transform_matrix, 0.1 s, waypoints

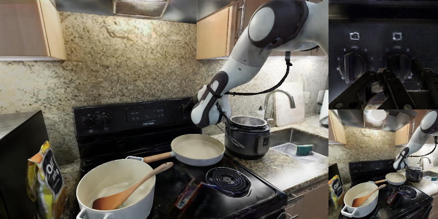R 790 -105 208, 87 -8 -50, 10 100 1, 34. Camera 11 438 464, 86 -44 -26, -46 -89 -3
matrix: -0.492 0.096 0.865 0.790 0.053 0.995 -0.081 -0.105 -0.869 0.006 -0.495 0.208; gripper: 0.034

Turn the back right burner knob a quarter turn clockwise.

matrix: -0.501 0.095 0.860 0.790 0.051 0.995 -0.081 -0.105 -0.864 0.003 -0.503 0.208
